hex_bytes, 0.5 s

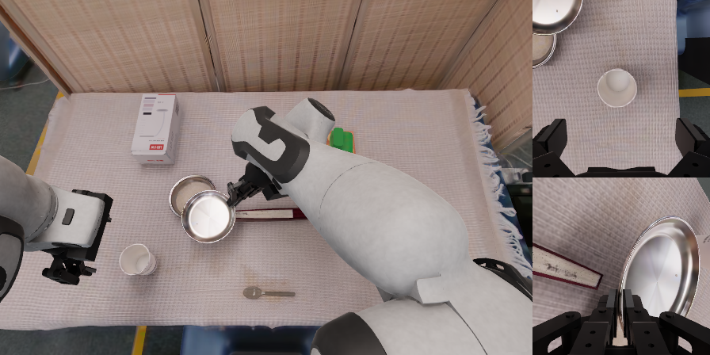R -96 759 277, -59 75 -30, -65 -66 -39, 5. L -316 570 127, 0 100 1, -10 1 -100, 85. Camera 873, -2 91 41, 100 2 0

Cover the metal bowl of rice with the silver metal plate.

54A8B488B7E87FE800FFF800800800800800800003
